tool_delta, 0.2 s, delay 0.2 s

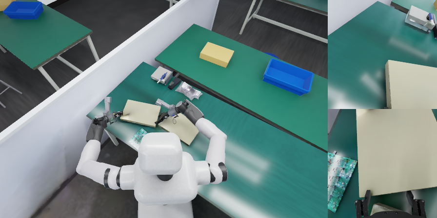R -44 1210 653, -66 75 2, 34 28 90, 70. L -341 1217 727, 34 65 68, 94 -28 -20, 0. Camera 1256, 0 85 53, 100 0 0

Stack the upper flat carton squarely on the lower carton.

R516493486500502499500 L512509489499500500500
